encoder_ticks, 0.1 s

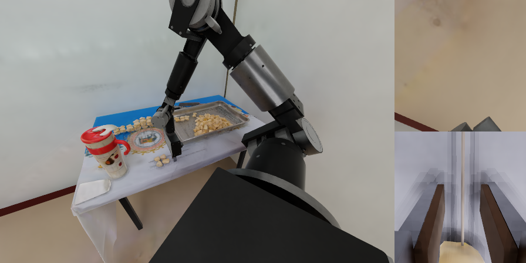R joints 42 99 -75 -104 -11 -28 -34, 497 -392 11, 0 0 -100, -88 48 0, 18. L joints -12 52 -54 -99 -124 146 5, 415 539 304, -2 -1 -100, -100 0 2, 74. Torso joints 474. Base. Head -55 36. Camera 105 -46 556, 46 -67 -59, -82 -57 0
2520,3177,1198,870,1917,1729,1659,18,1913,2635,1432,924,636,3706,2107,74,474,0,0,2048,1422,2452

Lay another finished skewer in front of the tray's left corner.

2531,3174,1201,871,1919,1715,1657,17,1913,2635,1432,924,636,3706,2107,74,474,0,0,2048,1423,2452
